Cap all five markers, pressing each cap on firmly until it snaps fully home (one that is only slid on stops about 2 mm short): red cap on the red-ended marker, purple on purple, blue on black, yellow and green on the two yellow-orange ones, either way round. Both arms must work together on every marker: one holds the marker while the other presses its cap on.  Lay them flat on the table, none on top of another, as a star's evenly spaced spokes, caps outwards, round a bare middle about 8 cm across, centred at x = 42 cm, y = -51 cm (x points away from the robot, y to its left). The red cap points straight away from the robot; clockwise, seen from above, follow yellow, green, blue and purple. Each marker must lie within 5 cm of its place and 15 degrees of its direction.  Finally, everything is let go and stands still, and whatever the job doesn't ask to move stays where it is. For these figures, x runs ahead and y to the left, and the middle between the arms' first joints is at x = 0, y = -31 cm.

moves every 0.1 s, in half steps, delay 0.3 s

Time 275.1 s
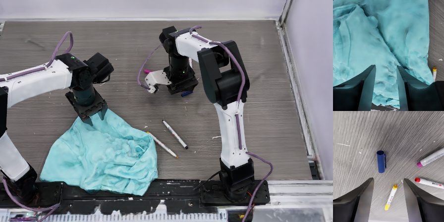C556 R512759450498600505454494589037 L440746410491597521582495557032

R499532488490504497500
R499522491493502497500
R495518493
R495518493
R497522492495502496500
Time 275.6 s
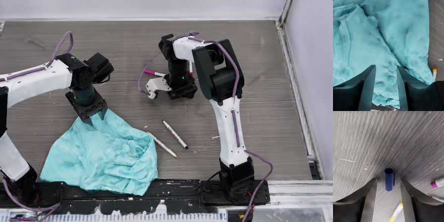C556 R513767448501600498456502590036 L440746410491597521582495557032

R499522491493502497481
R499522491493502497481
R497520490493502497486
R502520482490502497500
R502520482490502497500
R502520482490502497500
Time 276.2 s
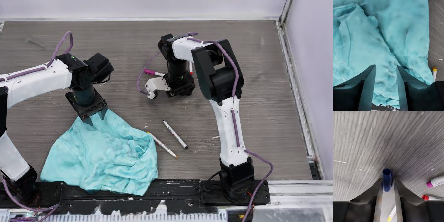C556 R513767450501600501455500589018 L440746410491597521582495557032

R502520482490502497500
R502518482489502498482
R502520482489504498482
R503518480489504498488
R503518480489502498488
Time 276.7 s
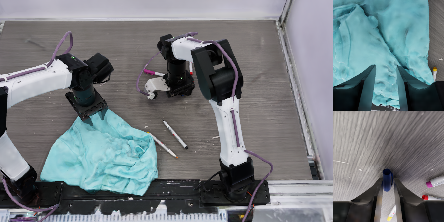C556 R513767450502600501455500589013 L440746410491597521582495557032

R503518480490502500488
R501496487497500502490
R497472495503500505490
R494446499510500507490 L508490501
R492422506517500510490 L517482500
R501402504516502513490 L547462501
R507384510519504516490 L578442503
R542378504525514539490 L618446504
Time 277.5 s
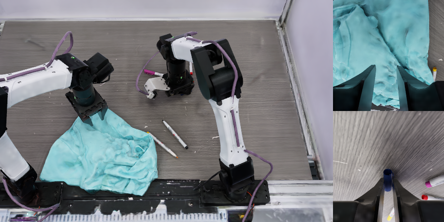C556 R513767449502600500456501590013 L440746410491597521582495557032

R576380500531524561490 L638468500496496505500
R603390496545528576490 L643504494494494509500
R601396507562524584490 L643528494494492509500
R582408518580514578490 L637548496497492510500
R571414528594508570490 L635556500499492508500
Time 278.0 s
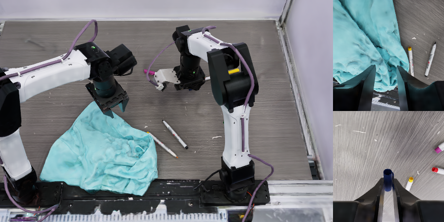C556 R526753444485599507471489595013 L464736411496597523584491554032

R579410535603502555490 L629566502500492507500
R588398541612500540490 L622572502500494507500
R585390543602494523490 L593578500500494507500
R575388540590490509490 L572578501501494509500
R548394540569484500490 L534566500501496509500
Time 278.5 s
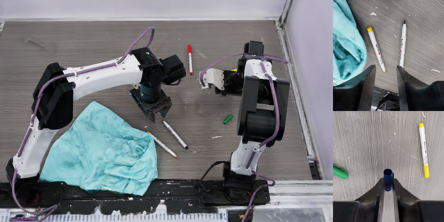C556 R549748438456577547505450587013 L493746411495598521583492555032

R528410532552482497490 L516550501503496508500
R506426523538482495490 L502530503502498506500
R499436523533486494490 L501518504503498505500
R499440523528488495490 L500518503
R499442523525490494490 L500518503
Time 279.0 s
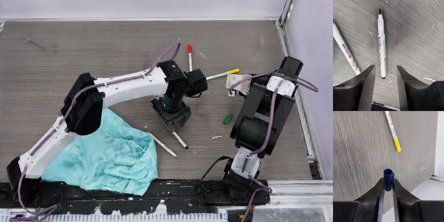C556 R561740440453558566510429570013 L502757410493598520582494557032

R501444522525492494490 L500518503
R502446520524494495490 L500518503
R504448519521494495490 L500516503
R506454518518496494490 L501510502
R505466514514498495490
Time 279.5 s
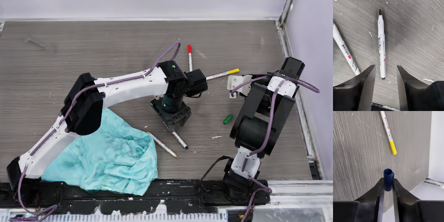C556 R560739441450555567509426567013 L502757410492597521582495557032

R502486506506500498490 L503494500
L501492502
R500508497 L499496498
R500508497 L499496498
R500508497 L499496498
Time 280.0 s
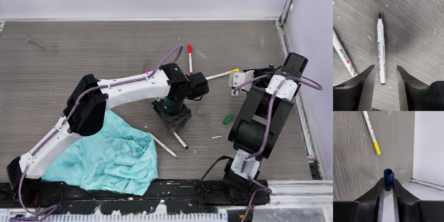C556 R561732444450550571505420560013 L502759411490597522582496557032

R500508497 L499496498
R500508497 L500496500
R500508497 L500496500
R500508497
R500508497 L500496500
R500508497 L500496500
R500508497
R500508497 L499506496498500501500
R500508497 L497516492498500504500
R500508497 L493530490496500508500
R500508497 L490540490494500509500
R500508497 L489546491495500511500
R500508497 L488552494494498512500
R500508497 L487554492494498512500
R500506497 L487554492494500512500
R499504498 L490546493494500509500
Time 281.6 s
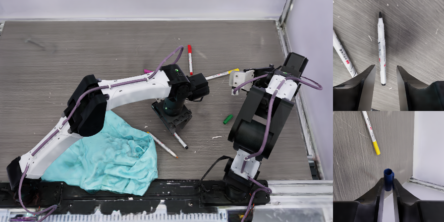C556 R561732444450550571506420560013 L502761410489597521582497557032

L490540493496500508500
L491536494496500508500
L490534493496500508500
L490534493496500508500
L491532494496500508500
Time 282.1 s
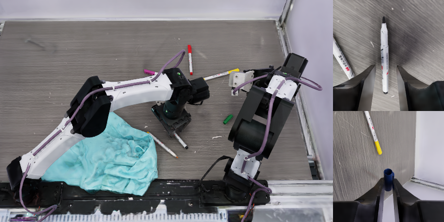C556 R561733443451551571506421561013 L501764410486597520582500558032

L491530494496500508500
L491530494497500507500
L494524495
L495520496
L494520495
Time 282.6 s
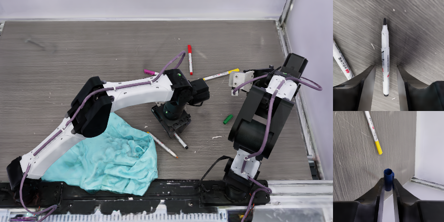C556 R561733443451551571506421561013 L501766409485597519582501558032

L492520496
L491520494
L491520494496500505500
L491518494
L491520494496500505500
L492520496
L492520496
L492518496
L495508496498500501500
L498500497
L498500497498500501468
L496500498498500501468
L496500498498500501479
L494500495498500501493
L495500496498500501493
